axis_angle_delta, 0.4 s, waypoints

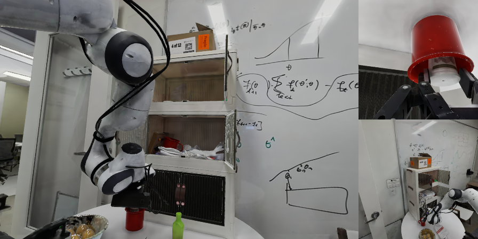R 671 92 97, 52 29 -80, -45 89 3, 43. Camera 3 -410 423, 91 41 8, 41 -91 4

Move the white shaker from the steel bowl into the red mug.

position: 0.7 -0.2 -0.6; rotation: -0.48 -0.86 -0.16 2.0; gripper: 0.4
